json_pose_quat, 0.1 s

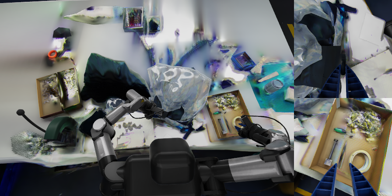R 261 -574 174, 49 11 -87, 44 -89 14, 27. L 374 -20 139, -20 -49 -85, -92 38 0, 9. Camera 57 50 1328, 36 -1 -93, -5 -100 -1
{"right": {"position": [0.261, -0.574, 0.174], "rotation": [0.008, 0.936, 0.239, 0.259], "gripper": 0.027}, "left": {"position": [0.374, -0.020, 0.139], "rotation": [0.228, 0.535, -0.799, 0.151], "gripper": 0.009}}

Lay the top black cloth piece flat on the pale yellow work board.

{"right": {"rotation": [0.009, 0.936, 0.239, 0.258]}, "left": {"position": [0.338, 0.020, 0.151], "rotation": [0.241, 0.456, -0.847, 0.129], "gripper": 0.000}}
